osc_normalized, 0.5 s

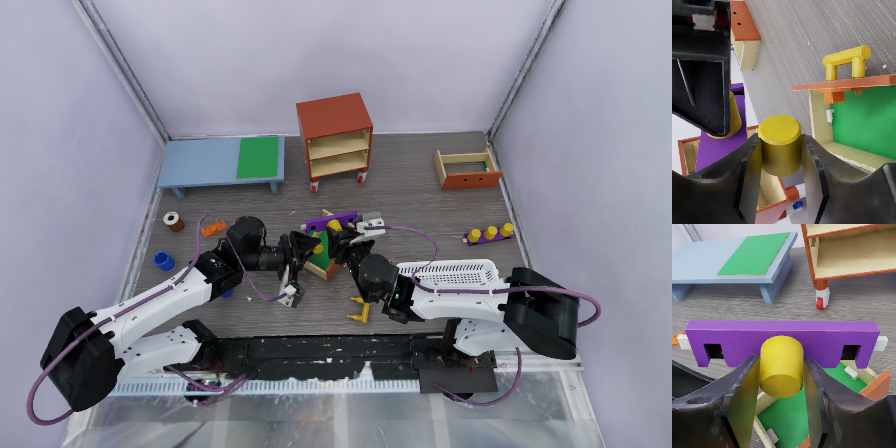R 246 -22 209, 93 36 0, 35 -90 -25, 29. L 214 32 177, 16 -90 -39, -31 33 -89, 29. Camera -164 -24 929, 51 0 -86, -1 -100 -1

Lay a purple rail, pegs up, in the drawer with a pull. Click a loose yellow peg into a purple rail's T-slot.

[0.000, 0.000, 0.000, 0.000, 0.000, 0.000, 1.00, 0.034, 0.014, 0.037, -0.003, -0.004, 0.003, 1.00]
